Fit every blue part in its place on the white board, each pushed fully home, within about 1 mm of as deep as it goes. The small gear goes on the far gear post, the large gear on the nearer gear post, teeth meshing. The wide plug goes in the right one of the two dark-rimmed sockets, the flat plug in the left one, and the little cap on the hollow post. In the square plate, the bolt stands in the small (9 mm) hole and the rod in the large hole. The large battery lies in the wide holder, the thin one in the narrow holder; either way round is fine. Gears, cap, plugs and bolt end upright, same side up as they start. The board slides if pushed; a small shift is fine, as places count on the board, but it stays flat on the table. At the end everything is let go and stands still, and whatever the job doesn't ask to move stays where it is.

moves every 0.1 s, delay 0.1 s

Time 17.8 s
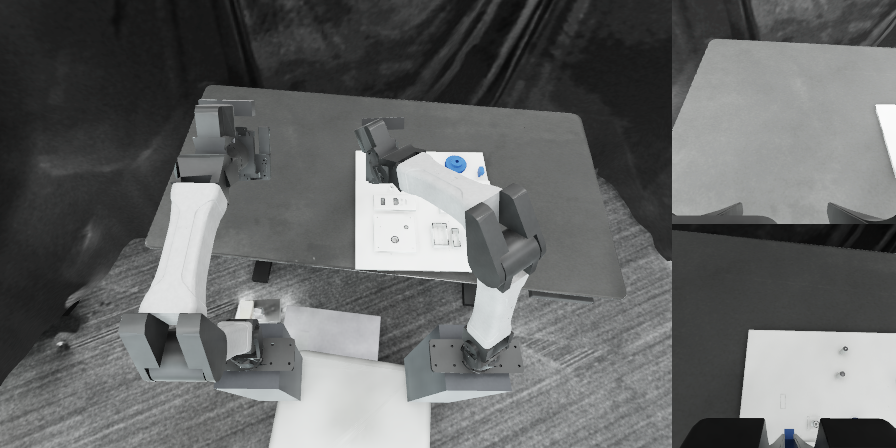C561 R528696387509574567599490497006 L453662370503565576600500495074

R510504478495502494494
R507508487496501496494
R504511491497501497494
R502510494
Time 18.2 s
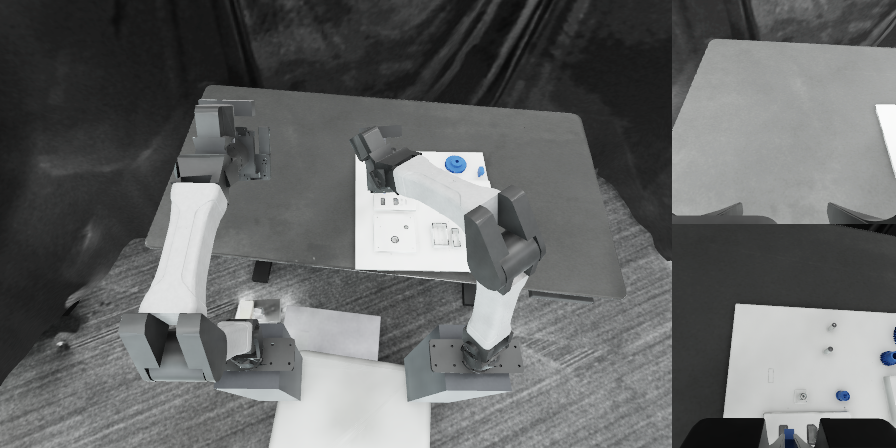C561 R530698383515576563599484496006 L453662370503565576600500495074

R501514495497500498494
R501517495496499498494
R500518495496499498494
R500515495497499499494
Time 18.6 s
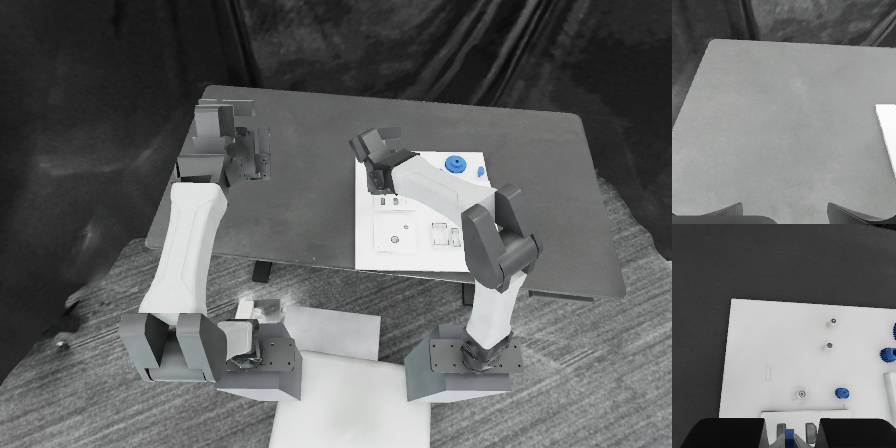C561 R530700383516577561598483496006 L453662370503565576600500495074

R500513496497499499494
R499514496497499499494
R499514496497499499494
R499512496
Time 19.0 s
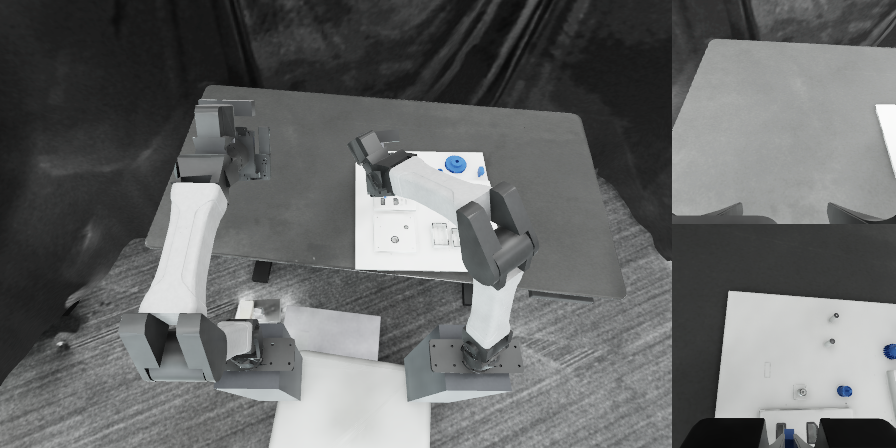C561 R531703382518578559598481496006 L453662370503565576600500495074

R499509497
R499507497
R498507497
R499507497
R499507497
R499507497
R499507497
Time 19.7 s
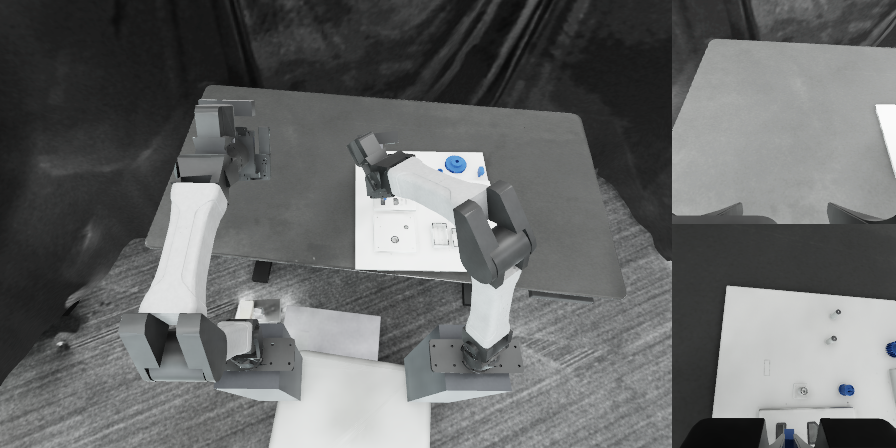C561 R531704382518579559598481496006 L453662370503565576600500495074

R498505498
R497502500
R496501501
R496500501
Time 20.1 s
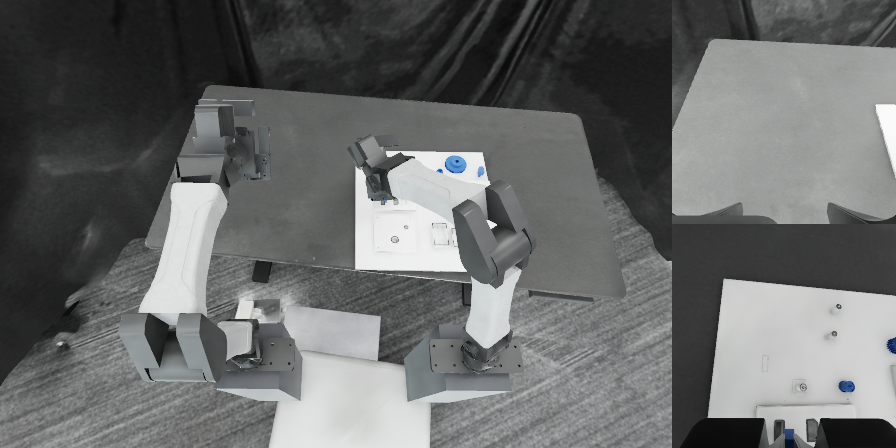C561 R531705382518579559598480496006 L453662370503565576600500495074

R497500500
hold
hold
hold
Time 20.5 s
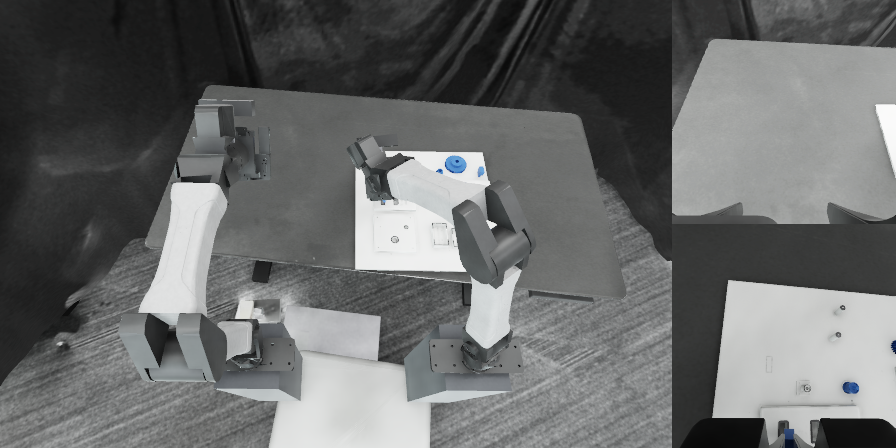C561 R530706381517579559598481497006 L453662370503565576600500495074

hold
R500503500499500499494
R499505500498500499494
R499507500
R499505501498500499494
R499502501
R499501502
